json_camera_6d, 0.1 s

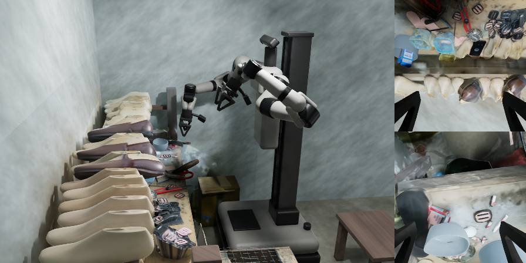R -71 0 2129, -12 93 36, -4 35 -93, 89. L 91 -114 1634, -57 78 26, 7 36 -93, 89. Camera 859, 0 -94 -34
{"right": {"position": [-0.071, 0.000, 2.129], "rotation": [0.992, 0.127, 0.003, -0.042, 0.353, -0.935], "gripper": 0.089}, "left": {"position": [0.091, -0.114, 1.634], "rotation": [0.816, 0.514, 0.263, 0.070, 0.364, -0.929], "gripper": 0.089}}

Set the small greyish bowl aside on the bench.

{"right": {"position": [-0.119, 0.019, 2.128], "rotation": [0.980, 0.191, 0.054, -0.029, 0.408, -0.913], "gripper": 0.089}, "left": {"position": [0.091, -0.114, 1.634], "rotation": [0.816, 0.514, 0.263, 0.070, 0.364, -0.929], "gripper": 0.089}}
